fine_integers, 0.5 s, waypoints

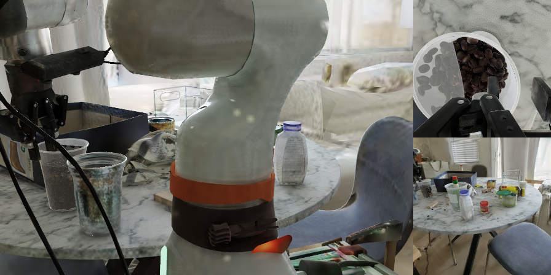R 391 180 123, 7 -9 -99, -62 78 -11, 33. Camera -474 213 353, 90 -36 -25, -38 -93 0
39133,17953,12256,-10161,29312,-1692,3259

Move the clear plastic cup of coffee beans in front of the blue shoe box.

38188,18587,18561,-10301,29154,-1841,3172
